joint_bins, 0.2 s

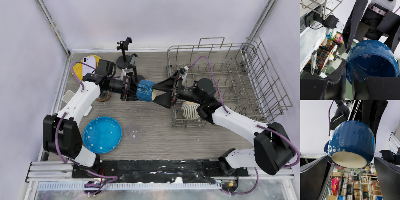R joints 34 76 43 37 -40 94, 237 16 308, 28 96 6, -1 6 -100, 86. L joints -14 87 70 -42 72 -54, 242 68 271, -8 -96 -27, 35 -28 89, 7. Camera -173 32 968, 50 1 -87, -1 -100 -1

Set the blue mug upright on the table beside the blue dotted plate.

126 126 126 129 126 128 255 128 128 128 128 128 129 0
